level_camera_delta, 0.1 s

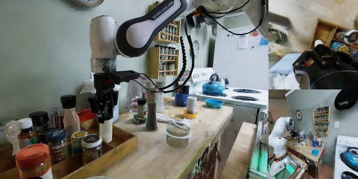R -106 199 483, 0 100 0, -44 0 -90, 51. Camera 301, 0 19 98, 100 0 0

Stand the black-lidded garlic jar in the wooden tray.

R497498500500500500460
